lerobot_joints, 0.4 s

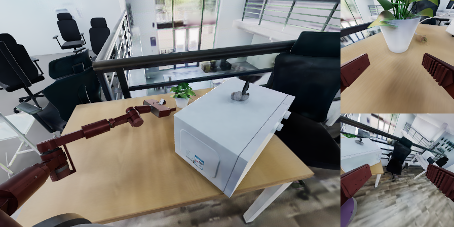R joints 105 15 -1 -115 113 113 17, 223 -477 626, 92 1 -40, 20 -89 41, 92. L joints 34 56 -28 -68 -42 15 -18, 818 358 53, 84 -37 -39, -40 -91 0, 92. Base. Head 23 40. Camera 97 21 646, 70 32 -64, 39 -92 -4
{"right_j1.pos": 105.5, "right_j2.pos": 14.5, "right_j3.pos": -1.4, "right_j4.pos": -115.3, "right_j5.pos": 112.8, "right_j6.pos": 113.3, "right_j7.pos": 17.5, "right_grip.pos": 100, "left_j1.pos": 33.6, "left_j2.pos": 56.0, "left_j3.pos": -28.2, "left_j4.pos": -68.5, "left_j5.pos": -42.3, "left_j6.pos": 15.2, "left_j7.pos": -18.0, "left_grip.pos": 100, "forward.pos": 0.0, "left.pos": 0.0, "turn_left.pos": 0.0, "pan.pos": 22.8, "tilt.pos": 39.9}

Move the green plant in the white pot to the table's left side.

{"right_j1.pos": 105.5, "right_j2.pos": 14.5, "right_j3.pos": -1.3, "right_j4.pos": -115.3, "right_j5.pos": 112.8, "right_j6.pos": 113.3, "right_j7.pos": 17.5, "right_grip.pos": 100, "left_j1.pos": 23.4, "left_j2.pos": 62.4, "left_j3.pos": -11.5, "left_j4.pos": -52.7, "left_j5.pos": -59.7, "left_j6.pos": 5.5, "left_j7.pos": -11.7, "left_grip.pos": 100, "forward.pos": 0.0, "left.pos": 0.0, "turn_left.pos": 0.0, "pan.pos": 22.8, "tilt.pos": 39.9}
